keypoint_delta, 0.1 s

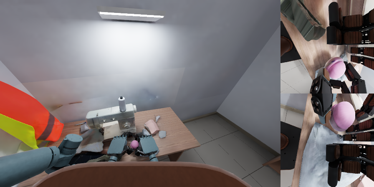R -23 670 282, -40 92 -5, -12 -10 -99, 57, tips -70 -68 111, -89 -143 119, -61 -144 115, -14 -82 62, 5 -92 53. L -79 646 279, 42 91 -1, -25 12 96, 84, tips -77 66 113, -93 163 114, -68 173 112, -12 82 59, 8 92 53. Base. Camera 711, 0 55 84, 100 1 0

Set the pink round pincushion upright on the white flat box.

R500500500499499496500500505t500500500m500500500r500500500l500500500 L500503500500501504502500496t500500500i500500500m500500500l500500500 B500500500
